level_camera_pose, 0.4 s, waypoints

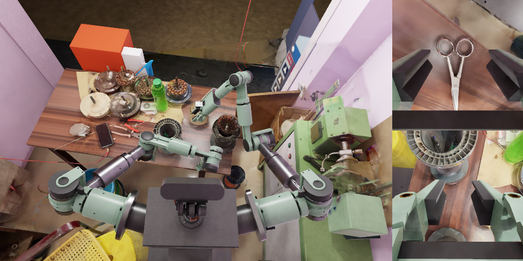R 17 1088 648, -50 86 -2, -6 -1 100, 30. L 88 1306 453, -7 99 13, -89 0 -46, 61. Camera 1345, 2 89 46, 100 -2 0
R504772412450586498494499600030 L522826363493599513411500454061

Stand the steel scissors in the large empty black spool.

R504772412450586498494499600031 L523835365492599514410499457064
